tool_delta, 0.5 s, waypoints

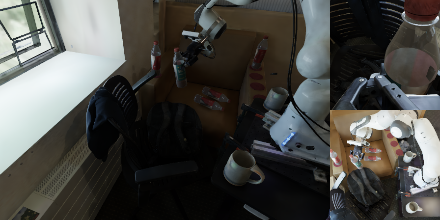R 81 501 954, -65 51 -56, -54 20 82, 62. Camera 588, 1 65 76, 100 -1 0

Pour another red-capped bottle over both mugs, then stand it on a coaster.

R569307665564453500460
